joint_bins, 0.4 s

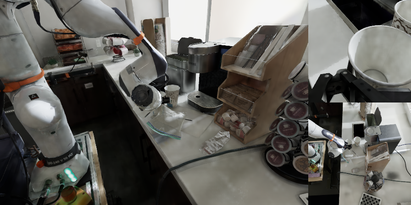R joints 17 -3 -25 -154 96 132 32, 466 85 75, 47 69 -55, 83 -56 1, 80. Camera 169 -551 464, 35 80 -49, 89 -44 -9

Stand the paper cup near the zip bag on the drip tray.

128 108 130 125 110 137 149 234
